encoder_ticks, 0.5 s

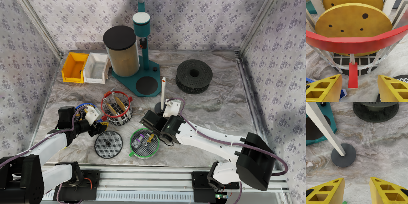R joints 59 84 57 -44 43 67, 253 -107 136, 70 -15 -69, -26 -97 -5, 30. L joints 2 69 18 0 41 37, 259 212 58, 51 -62 -59, -76 -65 2, 44. Camera -84 -49 877, 48 2 -88, 1 -100 -2
2718,3000,2693,1547,2533,2805,30,2071,2834,2257,2047,2516,2475,44

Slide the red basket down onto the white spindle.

2448,2784,2746,1240,2049,2579,32,2070,2843,2255,2079,2504,2465,44
